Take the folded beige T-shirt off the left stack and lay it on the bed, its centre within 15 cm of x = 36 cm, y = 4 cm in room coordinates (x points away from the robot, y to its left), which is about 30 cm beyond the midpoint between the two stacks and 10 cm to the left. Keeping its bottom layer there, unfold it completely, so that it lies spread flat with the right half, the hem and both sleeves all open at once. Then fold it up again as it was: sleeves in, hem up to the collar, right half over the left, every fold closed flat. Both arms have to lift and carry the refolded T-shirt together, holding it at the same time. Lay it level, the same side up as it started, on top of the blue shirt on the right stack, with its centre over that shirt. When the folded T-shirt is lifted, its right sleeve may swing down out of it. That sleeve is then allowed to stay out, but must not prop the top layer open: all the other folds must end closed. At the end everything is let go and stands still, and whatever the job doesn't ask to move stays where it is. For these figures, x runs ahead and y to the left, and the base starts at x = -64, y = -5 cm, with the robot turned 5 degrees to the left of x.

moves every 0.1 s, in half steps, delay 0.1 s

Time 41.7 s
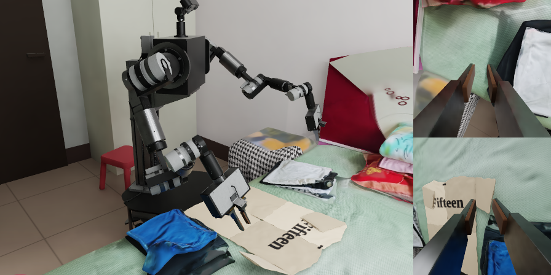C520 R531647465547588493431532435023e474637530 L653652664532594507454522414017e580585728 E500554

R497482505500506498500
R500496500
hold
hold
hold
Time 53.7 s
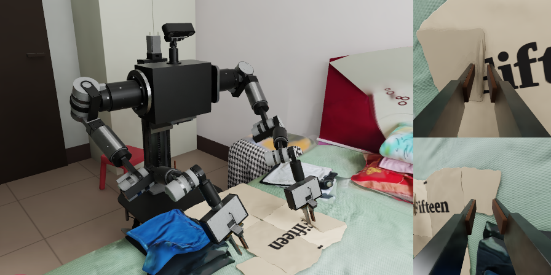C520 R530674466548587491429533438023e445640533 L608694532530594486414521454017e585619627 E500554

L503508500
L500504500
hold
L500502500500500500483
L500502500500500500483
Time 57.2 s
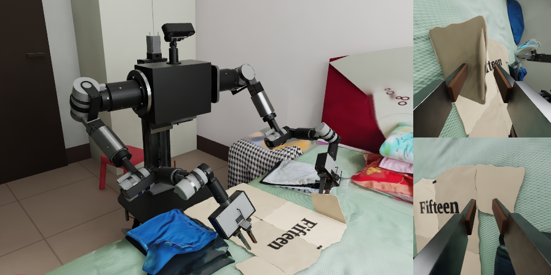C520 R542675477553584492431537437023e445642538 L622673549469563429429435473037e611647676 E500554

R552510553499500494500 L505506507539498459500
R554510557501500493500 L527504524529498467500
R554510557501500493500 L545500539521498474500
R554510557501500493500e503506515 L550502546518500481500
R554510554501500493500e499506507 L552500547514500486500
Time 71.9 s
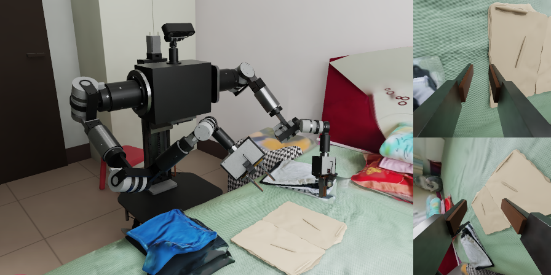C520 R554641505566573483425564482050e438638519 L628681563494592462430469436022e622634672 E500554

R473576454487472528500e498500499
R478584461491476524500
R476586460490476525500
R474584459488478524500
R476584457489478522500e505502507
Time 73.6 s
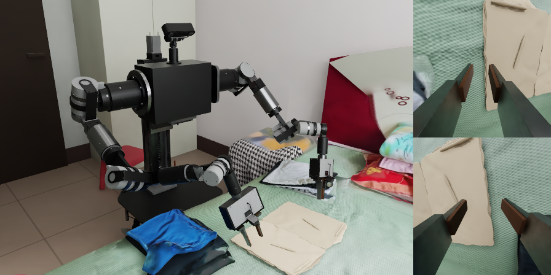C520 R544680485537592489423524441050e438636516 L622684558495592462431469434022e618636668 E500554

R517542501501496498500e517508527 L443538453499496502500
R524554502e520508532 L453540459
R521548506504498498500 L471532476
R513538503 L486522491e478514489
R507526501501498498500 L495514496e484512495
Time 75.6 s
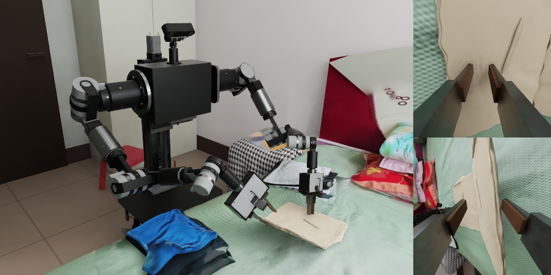C520 R560658498569572510440564452050e441641527 L611693549495592462432469433022e609640660 E500554

R556432564502508481500 L517472514501498498494
R561442568502506481500 L528458523503498497494
R566456574505506481500 L537468525503500493500
R571468578505508481500 L541484526506500489500
R572484579505510481500 L543490527507500488500
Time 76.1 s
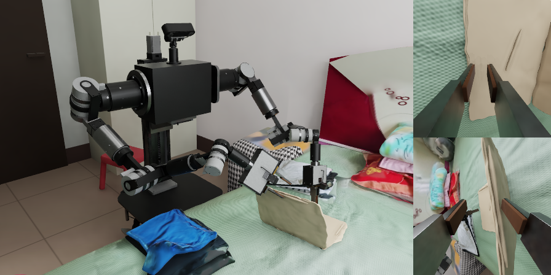C520 R577643516582557506450576459050e447642539 L619687555500594465431475432017e613637663 E500554

R574496581507510482500 L545490527507500488500
R564510573507508485500e508510540 L543490527507500488500
R556516564505506484500e500512528 L541492526507500488500
R509508515502502491500 L530494517506500492500e503498503
R463496473503500497500 L518496510e498502499
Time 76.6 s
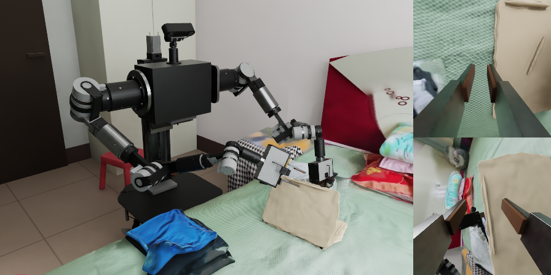C520 R591644532589545503459585466050e448645550 L630684563510596472429487430017e617635665 E500554

R457528470504496495500 L506498502
R461566484505490494500e443544472
R463580488508490494500e440544472
R463584488508490494500
R464584491506490492500
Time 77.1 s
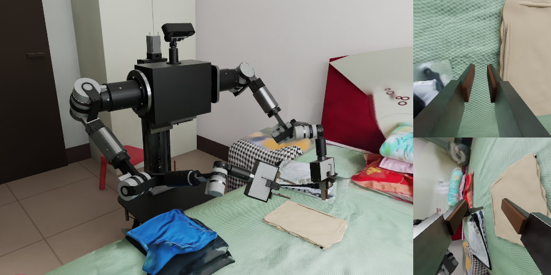C520 R581658527592538513468589468050e437654546 L631684563510596472429487430017e617635664 E500554

R464582491506490492500
R469564493507492495500 L491500492
R478546495505494497500 L483500483
R490524497 L468500469
R498506499 L454500455
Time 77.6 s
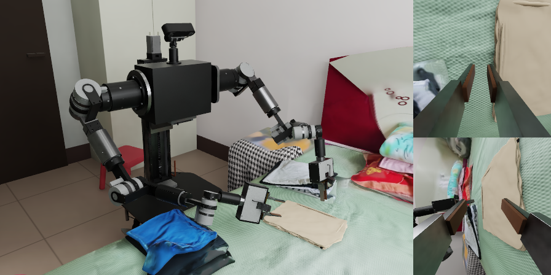C520 R574673525592532521475592470050e430659546 L627684559510596472429487430017e615634661 E500554

L464500462
Re493502489 L478500477
Re493502489 L490500490
hold
hold
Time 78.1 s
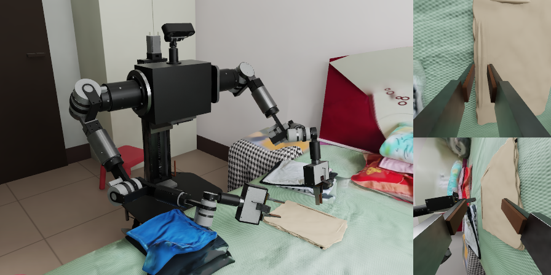C520 R574673525592532521474592470050e429659545 L621684553510596472429487431017e611633655 E500554

hold
hold
hold
hold
hold
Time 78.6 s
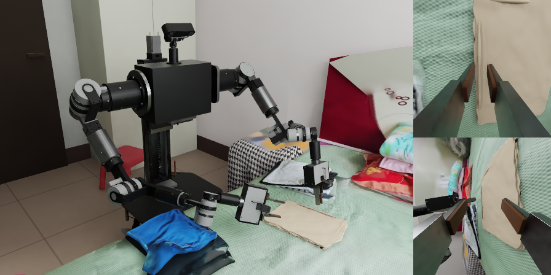C520 R574673525592532521474592470050e429659545 L621684553510596472429487430017e611634656 E500554

L501510498500498497500
L503520500499498494500
L504534498499500494500
L507542495498498496500
L504532495
L501520496
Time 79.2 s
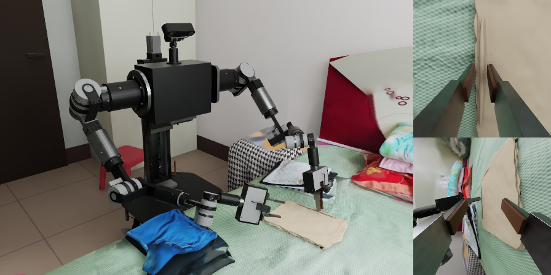C520 R574673525592532521474592470050e429659545 L623692552514595471430489429017e610636656 E500554

L501512496
L501508498
hold
hold
L499502502500502500483
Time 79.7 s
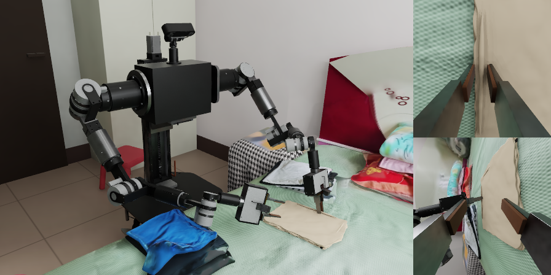C520 R574673525592532521474592470050e429659545 L623693551514595471430489429017e609636656 E500554

L499502502500502500483
L499502502500500500492
L500502500500500500494
L500502500500500500495
L500502503500500500495
hold
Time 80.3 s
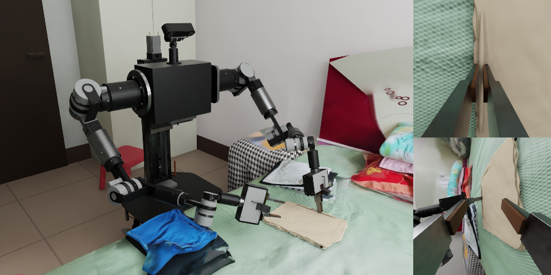C520 R574673525592532521474592470050e429659545 L623693551514594470430489430006e609637656 E500554

hold
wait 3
L500500500497500503495
L502500501492500509496
R500500503498500499500 L502498504488500511496
L502498504486502514496
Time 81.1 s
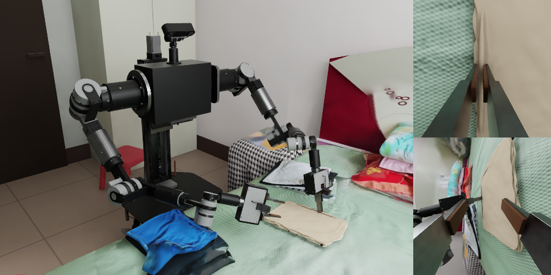C520 R574673525592532520475592469050e429660545 L623693551509593466430481431006e610638660 E500554

L503500503483502517496
R500500503500500497500 L505500504482500519496
L505500507482502519496
R505504504498500499500e498500493 L505500507480502518496
R509504505e501498493 L506500505480500518496
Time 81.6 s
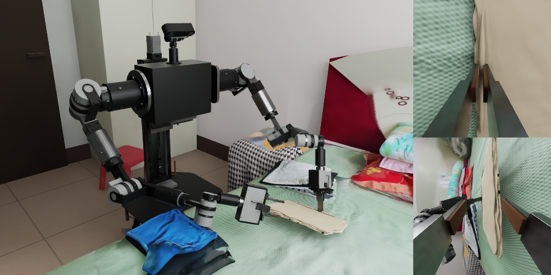C520 R575673526593531520476592469050e430659546 L623693552492586450434458438006e613643670 E500554

R528510507 L505500504487500513496
R547514512500498497500 L503500503494500508496
R553514514
R554516513
R537510512
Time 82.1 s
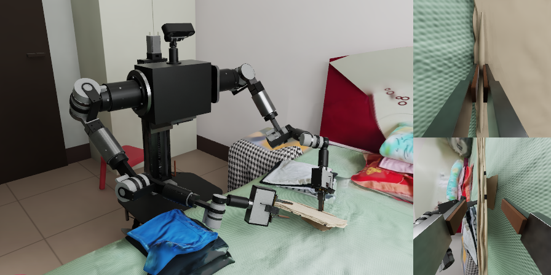C520 R586677528593531521477592468050e437654546 L624693552487582445437450440005e613645675 E500554

R519506508
R509502502498500499460
R503500500498500499460
R500500500500502500473
R500500500500502500486
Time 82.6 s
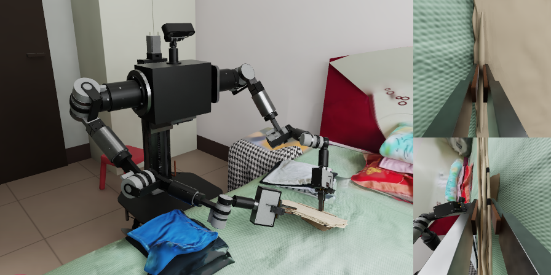C520 R589677529593531521477592468009e441651547 L624693553487582444437450440005e613646675 E500554

R500502500500500500492
R500502500500500500492
R500500500500500500492
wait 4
R500494500 L500494500
R500488500 L500486500
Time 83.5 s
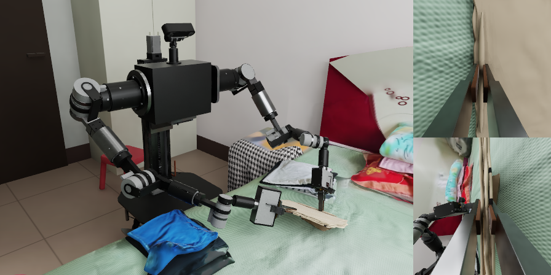C520 R588677529593531521477592469008e441651546 L624692553487582445437450440005e614645674 E500554

R498458499 L497458500
R496432499 L496432499
R484414497500500497492 L485410496
R474402494 L473398496500500497496
R465400492500498497492 L464394494e498482467
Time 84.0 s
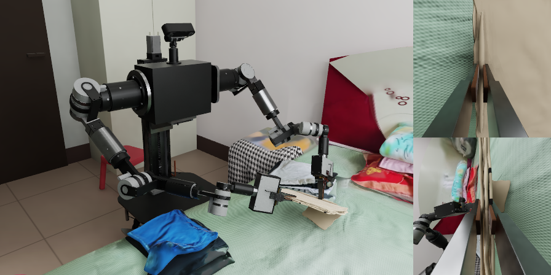C520 R585658529593530521477592469008e437652542 L621673553487583445437450440005e616641671 E500554

R459396493 L458392491500500497496e493480458
R442408489500500497493 L442404489498498496496
R428422487499500494493 L428416487
R415436484501498496493 L412428488501498496496
R406444482501498496493e443522469 L405434487
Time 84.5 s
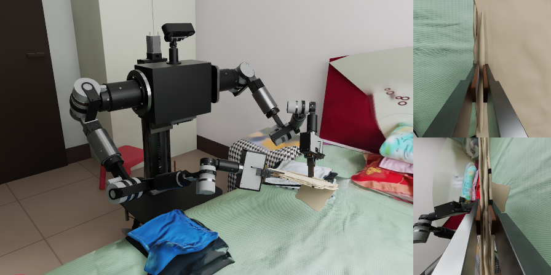C520 R568634526593527523481593468008e429655534 L603648551491583445437453438005e613635660 E500554

R410448483501500496493 L408440487500498497496
R416454486501498496493 L415446487498498496496e457488442
R449472489 L445466491e468494461
R477488494 L475484495
R491494498 L491494498
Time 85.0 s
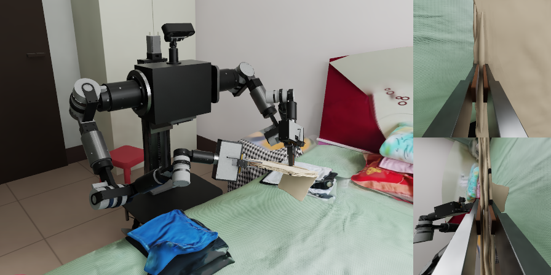C520 R550624523594524524484594469008e418658529 L585637548494583445436454438005e605633648 E500554

L496498499
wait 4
B501495496
B501490491
B501486487
B502482485
B502481483
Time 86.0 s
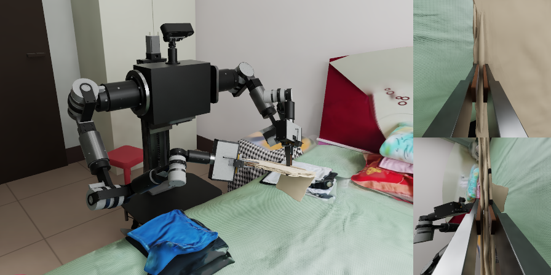C520 R546624520594524523484594469008e414658528 L582636545493583445435454439005e603632644 E500554

B502481483
B502481483
B502481482
B501481482
B501480482
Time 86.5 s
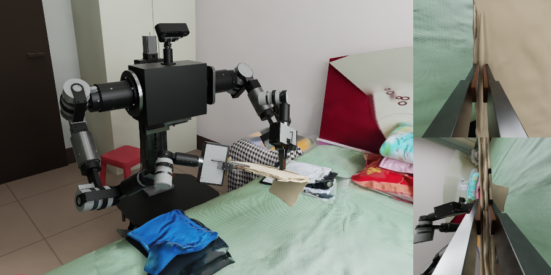C520 R536624512595524519482594470008e405658525 L573636535491583445433454442005e598632634 E500554

B501480482
B501480482
B501480483
B501481483
B500481483
